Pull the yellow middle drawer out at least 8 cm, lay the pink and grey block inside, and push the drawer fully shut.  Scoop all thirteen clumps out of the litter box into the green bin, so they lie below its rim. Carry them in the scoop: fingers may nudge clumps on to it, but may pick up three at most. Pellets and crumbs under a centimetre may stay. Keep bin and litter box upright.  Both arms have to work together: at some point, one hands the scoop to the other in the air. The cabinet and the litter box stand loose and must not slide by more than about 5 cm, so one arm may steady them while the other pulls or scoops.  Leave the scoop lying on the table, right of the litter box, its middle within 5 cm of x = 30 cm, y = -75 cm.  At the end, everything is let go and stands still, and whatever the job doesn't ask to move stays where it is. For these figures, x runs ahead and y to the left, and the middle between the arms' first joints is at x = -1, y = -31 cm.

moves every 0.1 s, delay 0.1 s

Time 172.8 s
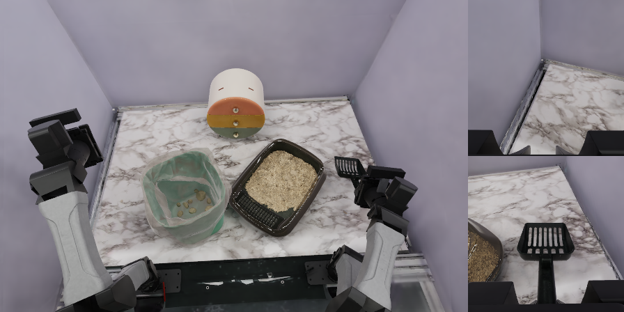C558 R608704335509560580599503486020 L399651346469554578593501536030

R510526508505499494490
R509526508505499494490
R508522506504500494490
R508518503504500494490
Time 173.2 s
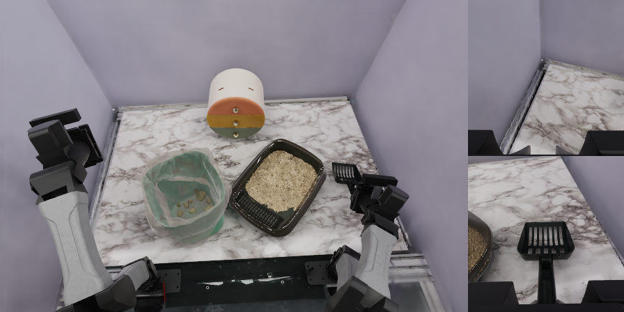C558 R609714335510559580599502487020 L399651346469554578593501536030

R506522498502500496490
R504526494
R502530491
R501532489497501499490
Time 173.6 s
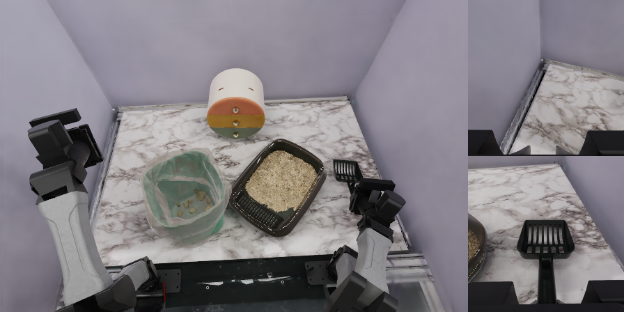C558 R610718337511553584599499488020 L399651346469554578593501536030

R500527489496501500490
R500521490495501500490
R500516491495501500522
R499516491494501501522
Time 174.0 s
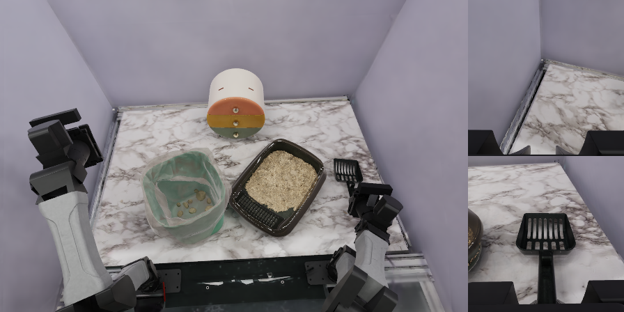C558 R610722336511552585599499488020 L399651346469554578593501536030

R499516490494502501521
R500513492495502500500
R501508494497502499500
R502503497
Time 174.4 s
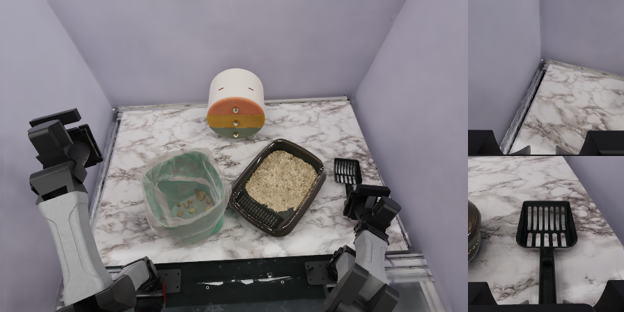C558 R610726334511556582599500487041 L399651346469554578593501536030

R502500499
R502498501
R501481501
R500464501
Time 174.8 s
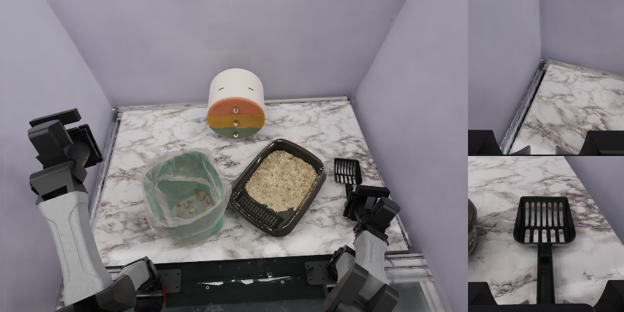C558 R610726333512557581599499486041 L399651346469554578593501536030

R501446505498499500500
R503436509495499500500
R501439509489500503500
R497446507484500505500
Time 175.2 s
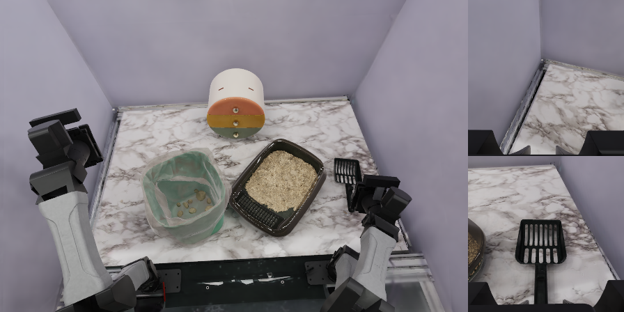C558 R612709336513556582599496486041 L399651346469554578593501536030

R495471500486501506500
R495490494490502505500
R494505489493502505500
R494506492495502504500
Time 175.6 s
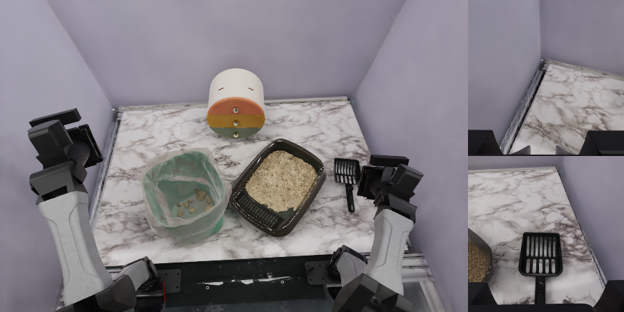C558 R612698339512564576599496488041 L399651346469554578593501536030

R497501497498501503500
R498498500
R499497502
R500496503
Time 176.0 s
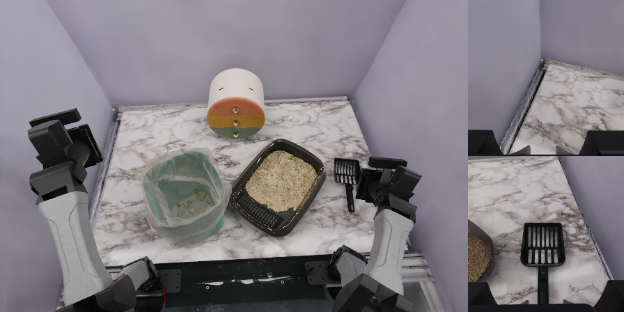C558 R611700336511568573599498487041 L399651346469554578593501536030

R500495503
R500495503
R500495503
R500497502
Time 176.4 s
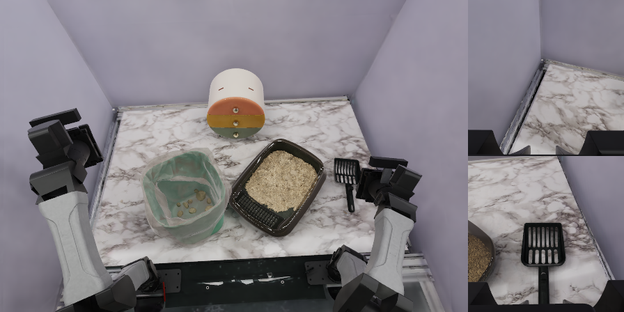C558 R611699337511568573599499486041 L399651346469554578593501536030

R500498502
R500499501
R500499501
hold
hold
